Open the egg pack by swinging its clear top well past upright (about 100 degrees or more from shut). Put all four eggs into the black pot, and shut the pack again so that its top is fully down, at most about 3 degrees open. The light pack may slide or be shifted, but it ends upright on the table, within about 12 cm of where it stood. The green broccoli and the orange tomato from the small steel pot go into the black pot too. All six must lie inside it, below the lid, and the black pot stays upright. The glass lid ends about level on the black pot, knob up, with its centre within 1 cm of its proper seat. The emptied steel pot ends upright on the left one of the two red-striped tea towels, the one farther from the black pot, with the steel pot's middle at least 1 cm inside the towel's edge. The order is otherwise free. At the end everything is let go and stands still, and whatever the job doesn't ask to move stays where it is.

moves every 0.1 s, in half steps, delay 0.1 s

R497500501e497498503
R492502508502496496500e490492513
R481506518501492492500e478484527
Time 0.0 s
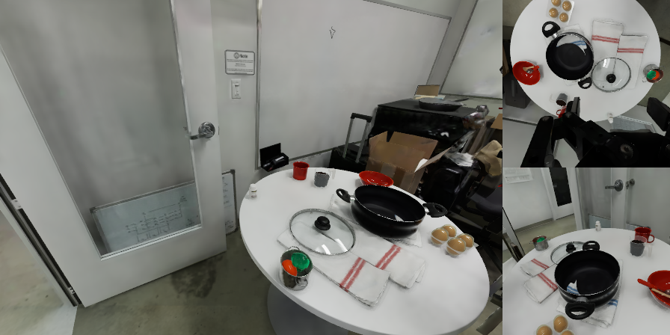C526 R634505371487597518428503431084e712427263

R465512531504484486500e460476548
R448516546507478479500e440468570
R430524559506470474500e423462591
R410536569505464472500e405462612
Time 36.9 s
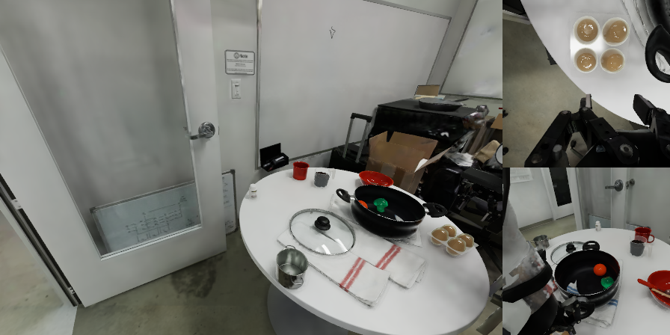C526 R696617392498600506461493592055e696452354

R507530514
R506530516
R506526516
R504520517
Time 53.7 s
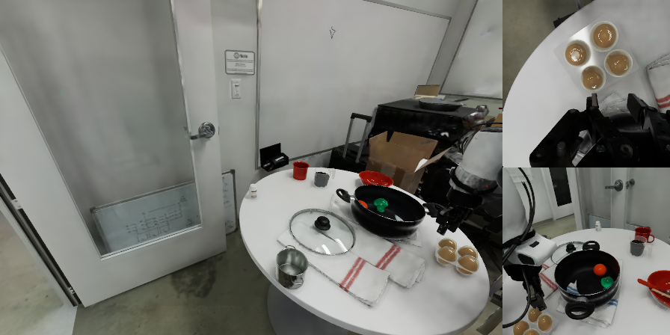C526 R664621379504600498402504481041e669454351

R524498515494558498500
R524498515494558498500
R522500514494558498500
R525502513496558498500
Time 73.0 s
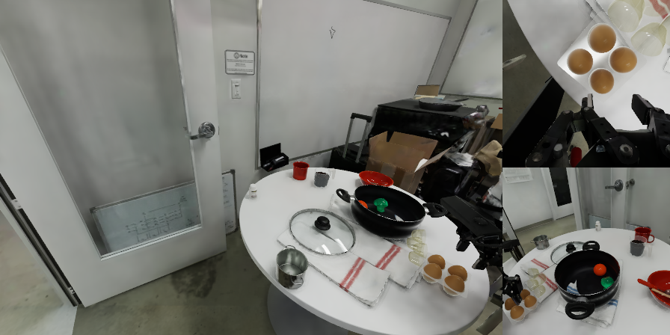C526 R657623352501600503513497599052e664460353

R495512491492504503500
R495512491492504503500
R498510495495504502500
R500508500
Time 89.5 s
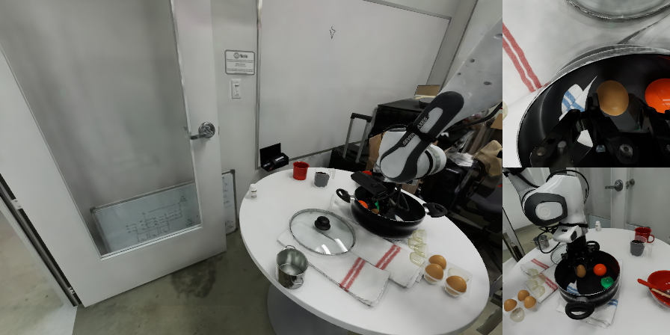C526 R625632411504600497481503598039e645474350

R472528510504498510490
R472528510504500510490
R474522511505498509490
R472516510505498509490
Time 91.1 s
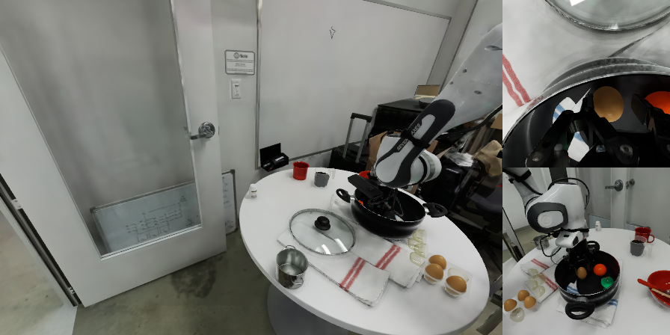C526 R622636412500600500481500598051e645477351

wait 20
R501472498
R501446498
R502410496
R506382492
R518372462497502497500
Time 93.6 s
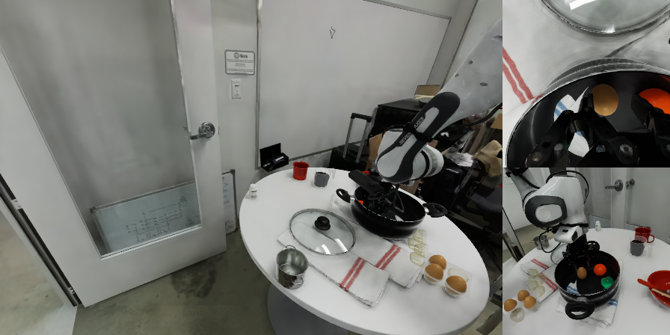C526 R621628413499600501481499598051e646471349

R530372434497506497500
R541408409497512497500
R545440393497514497500
R545468398499516497500
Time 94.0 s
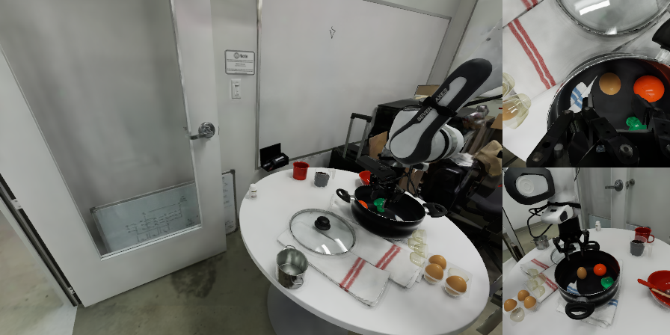C526 R624613403499600499484501599051e649458342

R544484406502516496500
R542490411503516497500
R536490415504516500500
R531490415504516502500
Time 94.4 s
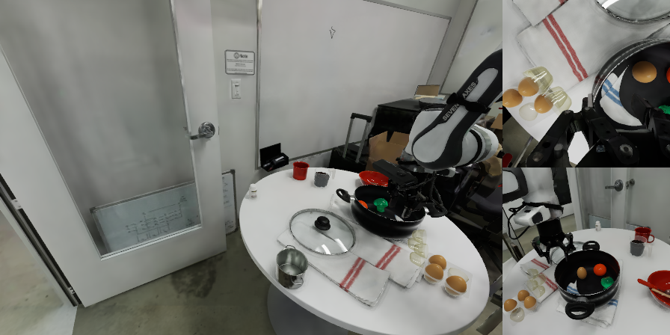C526 R631613389501600498491502600051e650451337

R529488415504516502500
R527486420504514502500
R527486420506514502500
R527486420506516502500
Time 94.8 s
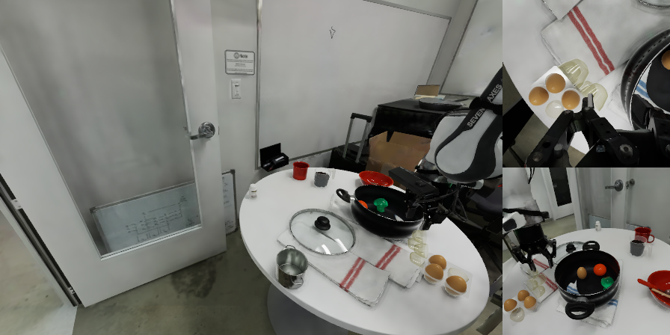C526 R636613374501600498497502600051e651447334

R528488423504516502500
R528488423503516503500
R527488425503516503500
R526488428503516503500
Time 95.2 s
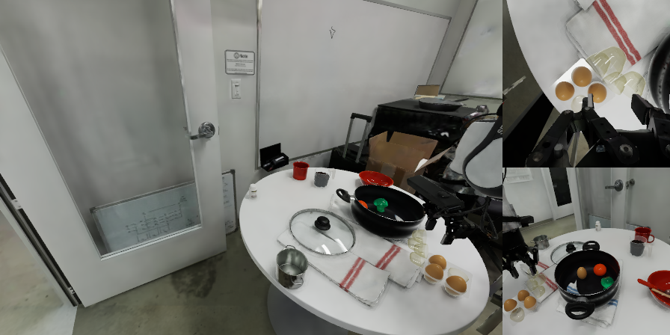C526 R641613360501600498504502600051e653445334

R525498430503518503500
R523510429506518502500
R519518434506518502500
R514538452503514503500
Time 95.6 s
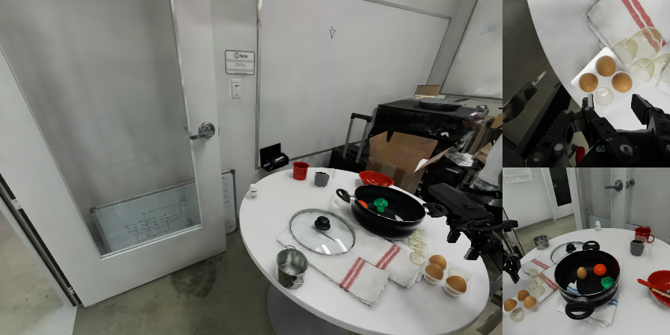C526 R646612348501600499511501599051e656446337

R503550471501510503500
R495556487501508503500
R486556496500506504500
R480552502502504505500e498568558
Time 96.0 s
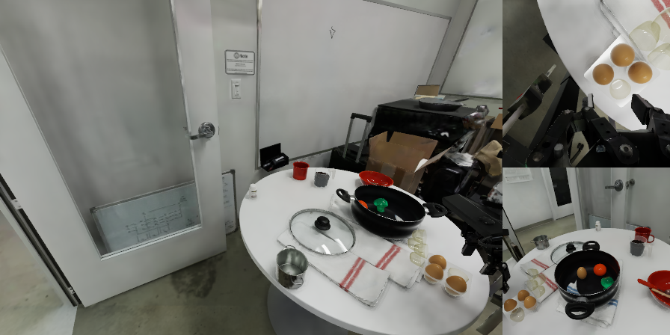C526 R650617342503600499513501599051e656452343

R476546505501504507500
R477540508502504505500
R479536509
R480534511
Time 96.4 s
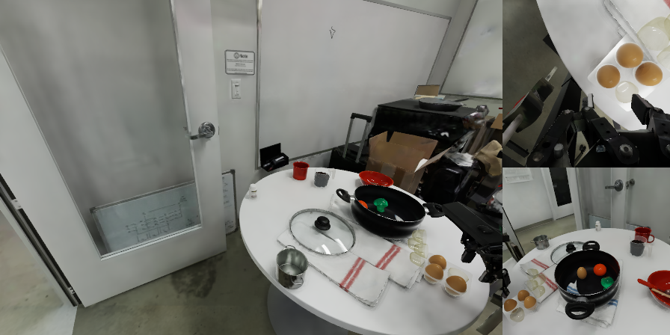C526 R650621341502600499515501599051e655458347

R479534513
R479532513
R479526513
R481522514
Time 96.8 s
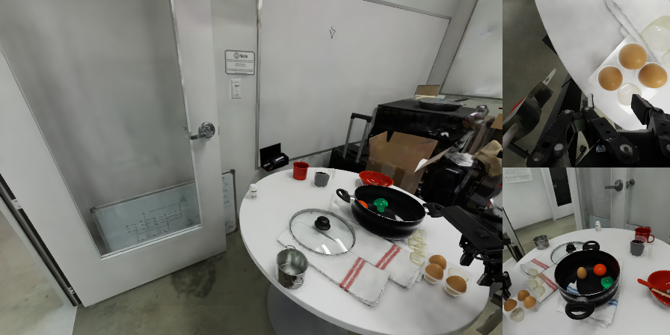C526 R650624341502600499515500599051e655461349

R481518514
R480516516
R480514516
R484514513
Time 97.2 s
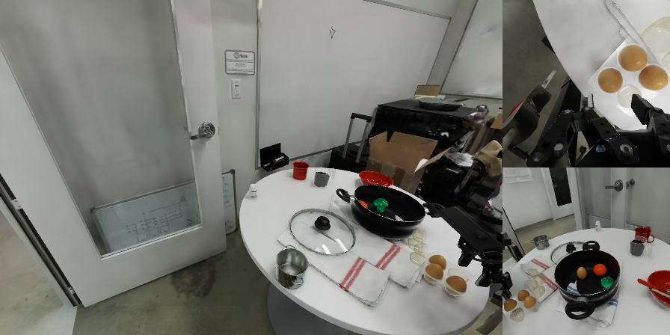C526 R648625342502600500515500599051e655462350

R491510507
R495506502
hold
hold
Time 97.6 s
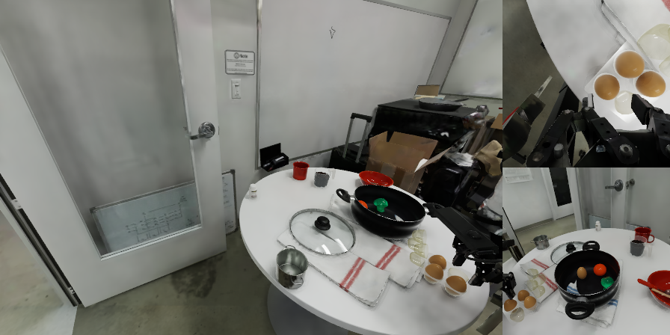C526 R647626343500600500516500599051e655464351

hold
hold
hold
hold
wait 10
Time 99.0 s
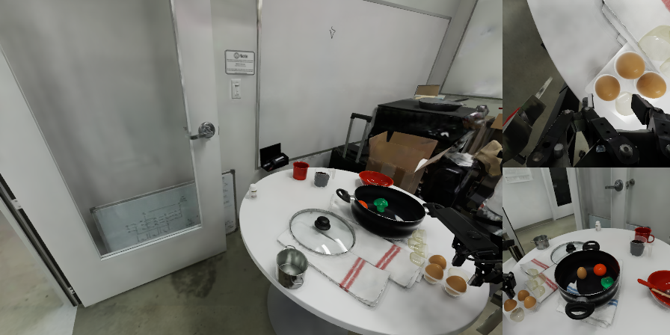C526 R647626343500600500515500599051e655464351

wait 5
R500518500
R499532502
R499542502
R498550504
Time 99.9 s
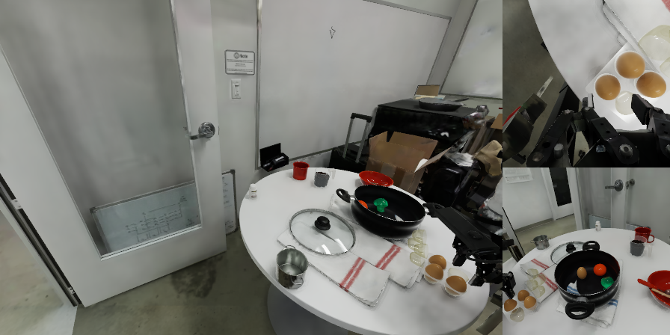C526 R647627342500600500515500599051e655465352

R500552506
R500550506
R500542506
R500540506
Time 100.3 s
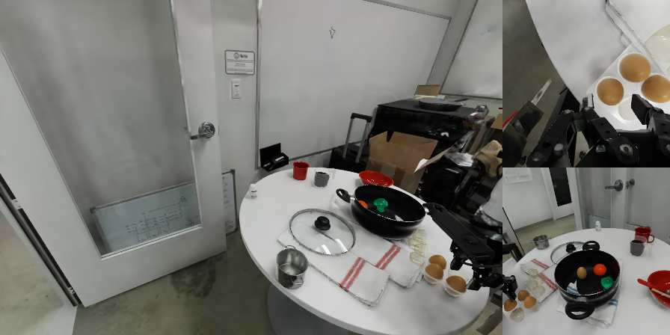C526 R647631342500600499515501599051e654468354

R500538506
R501540507e482540507
R502538505e481538505
R503532503
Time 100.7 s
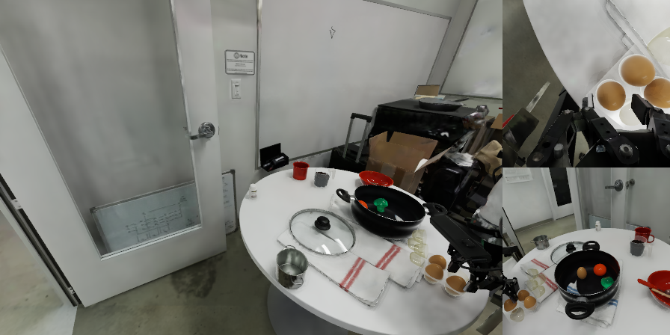C526 R647633343500600499514501599051e653471354

R501526503
R498522504
R500520504
R501518503
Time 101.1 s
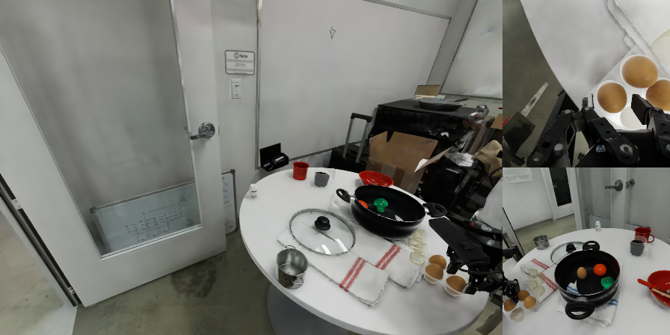C526 R647635343500600500514500599051e652473354

R502514501
R500508500500500500460
R500502500500500500460
R499498502500500500460
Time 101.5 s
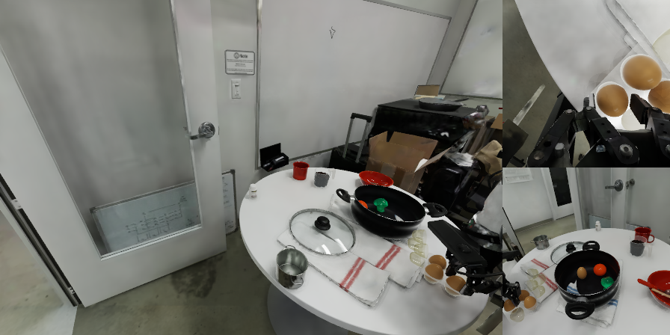C526 R647637343500600500515500599039e651475355

R499496502500500500462
R499498502499500502462
R499498502499500502462
hold
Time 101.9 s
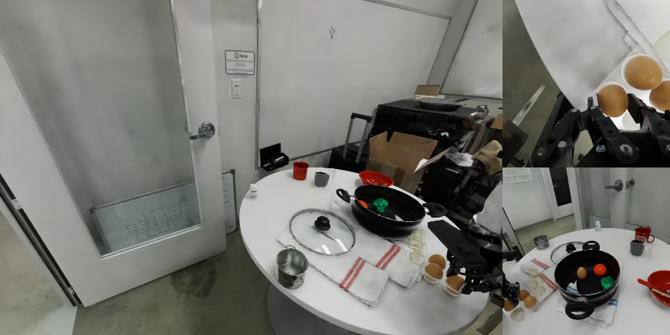C526 R647637343500600500515500599039e651475355

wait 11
R500476500
R500456500
R500432500
R501412498
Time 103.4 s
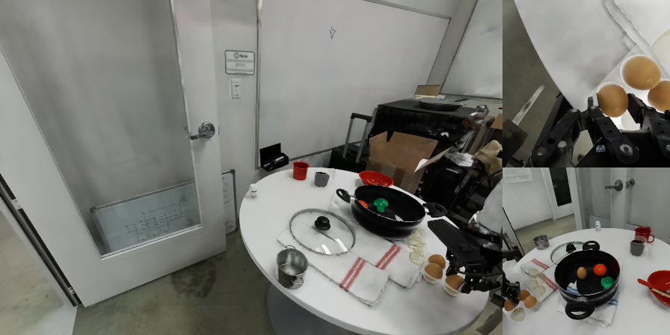C526 R647635344500600501515499599039e652472354

R503384493
R503362488
R507354499
R509354510
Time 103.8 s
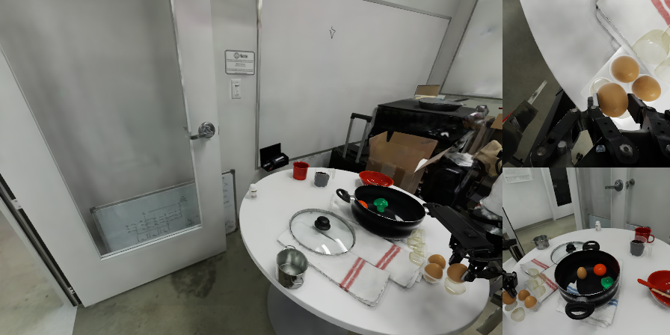C526 R646622345499600501515499599039e655459347

R514378534496496498490
R517404553497490497490
R519428562497488497490
R518452571496488498490
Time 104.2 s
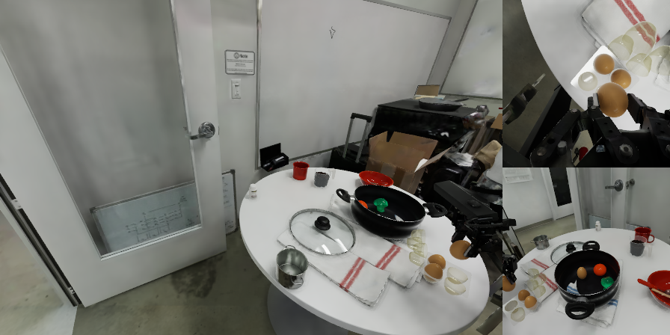C526 R647609354500600501513499599039e660443336

R511470576496488500490
R508482579496488500490
R506490583496486500490
R506492585496486500490
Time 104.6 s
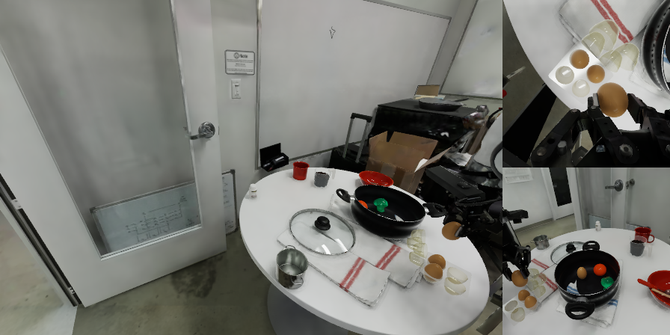C526 R649606367500600502510498600039e661440332

R503494581496486500490
R504498584494486500490
R503502586494486500490
R502506583494486500490
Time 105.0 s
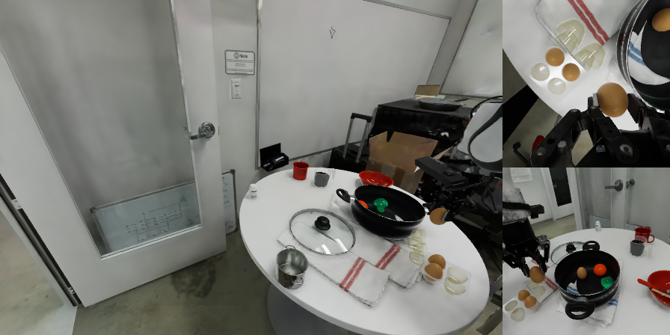C526 R650604381500600502505498600039e662441334

R503508586494486500490
R503508586494484500490
R505508587494486500490
R506510589493486501490
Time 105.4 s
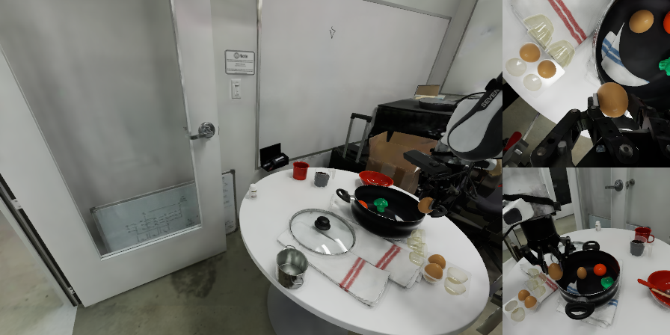C526 R651604395501600502499498600039e662443338

R508510590493486501490
R507512587493486501490e499536539
R505532582493486501490
R501552574495486502490
